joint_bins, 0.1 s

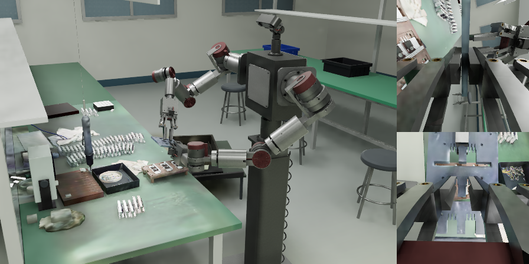R joints 144 -72 -95 -85 54 105 -54, 442 -124 162, 22 58 -78, 97 -3 25, 18. L joints 39 96 -81 -39 -90 64 13, 446 -37 149, 0 -99 -13, -25 -13 96, 8. Camera 930 1679 871, -32 -88 -34, -94 34 0

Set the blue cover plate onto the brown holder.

128 128 128 129 128 127 127 53 128 128 128 128 128 128 128 0
